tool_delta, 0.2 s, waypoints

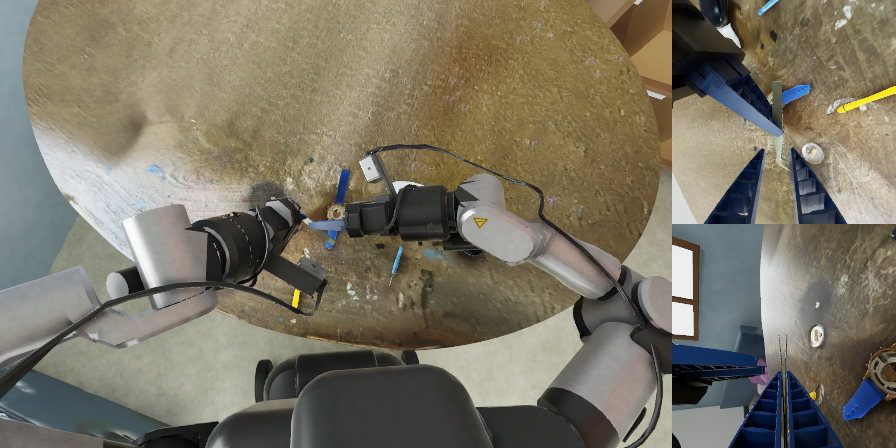R -35 683 141, -92 38 1, 37 88 29, 5. L -67 657 139, 42 84 34, -51 53 -67, 25. Camera 759, 0 98 21, 100 0 0

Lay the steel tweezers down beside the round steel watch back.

R500500500500500500499 L486500489501498496501
